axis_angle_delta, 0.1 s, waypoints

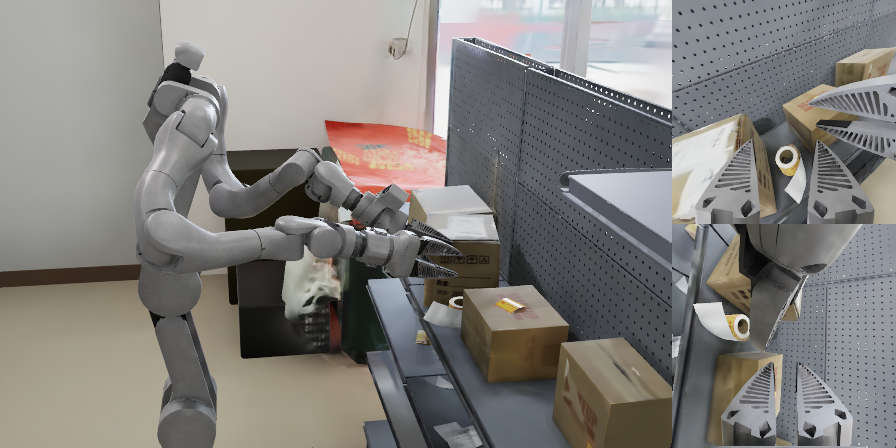R 436 -304 197, 94 17 -30, 30 6 95, 39. L 432 -217 178, 81 -29 -51, -47 -85 -26, 105. Base. Camera -46 -1848 875, 13 93 -34, 99 -14 0

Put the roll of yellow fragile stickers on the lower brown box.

right position: -0.1 -1.3 0.4; rotation: -0.14 -0.99 0.03 0.1; gripper: 4.0
left position: 1.6 -1.6 -5.7; rotation: -0.48 0.56 0.67 15.6; gripper: 10.6
base: 0.0 0.0 0.0
